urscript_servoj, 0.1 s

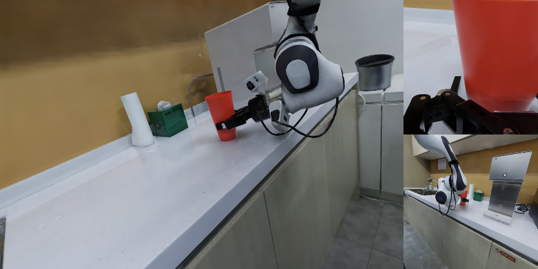R joints -6 21 -5 -135 144 122 17, 649 -27 54, 92 32 -23, 32 -95 -2, 84. Camera 188 443 241, 74 -60 -30, -67 -70 -25
servoj([-0.1030, 0.3689, -0.0947, -2.3584, 2.5129, 2.1279, 0.2888])
rq_move(0)

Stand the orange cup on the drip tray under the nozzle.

servoj([-0.0897, 0.3843, -0.0926, -2.3286, 2.5196, 2.1734, 0.2797])
